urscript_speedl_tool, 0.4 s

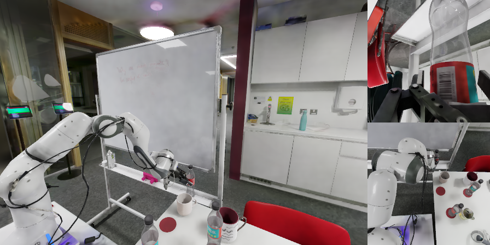R 47 611 944, 79 60 11, -14 0 99, 77. Camera 668, 0 20 98, 100 0 0

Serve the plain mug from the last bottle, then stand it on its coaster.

speedl(in_tool([0.001, -0.001, -0.005, 0.00, 0.00, 0.01]), a=5)
rq_move(199)
